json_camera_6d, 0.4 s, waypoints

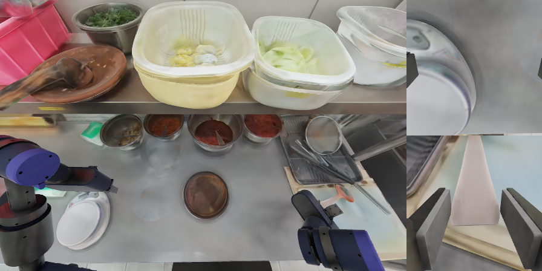R 416 257 511, 68 13 73, 39 78 -50, 36. L -363 194 519, -1 54 84, 100 2 0, 90. Camera 665, 1 -54 -84
{"right": {"position": [0.416, 0.257, 0.511], "rotation": [0.628, -0.616, -0.476, 0.387, 0.778, -0.496], "gripper": 0.036}, "left": {"position": [-0.363, 0.194, 0.519], "rotation": [0.016, -0.843, 0.538, 1.000, 0.020, 0.002], "gripper": 0.090}}

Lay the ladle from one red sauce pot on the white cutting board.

{"right": {"position": [0.433, 0.319, 0.515], "rotation": [0.588, -0.481, -0.650, 0.123, 0.847, -0.516], "gripper": 0.000}, "left": {"position": [-0.365, 0.192, 0.518], "rotation": [0.016, -0.844, 0.536, 1.000, 0.020, 0.002], "gripper": 0.090}}
